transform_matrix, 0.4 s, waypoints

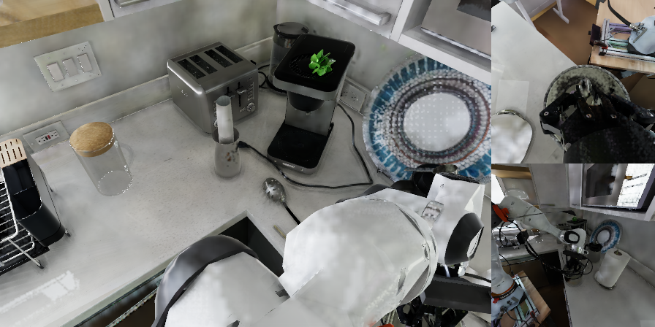R 370 -333 84, -52 -14 -84, -19 98 -5, 31. Camera 92 -54 802, 62 23 -75, 35 -94 0
matrix: -0.833 -0.190 -0.520 0.370 -0.137 0.981 -0.140 -0.333 0.536 -0.045 -0.843 0.084; gripper: 0.031

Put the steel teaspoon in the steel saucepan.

matrix: -0.841 -0.164 -0.516 0.357 -0.112 0.985 -0.130 -0.329 0.530 -0.051 -0.846 0.081; gripper: 0.043
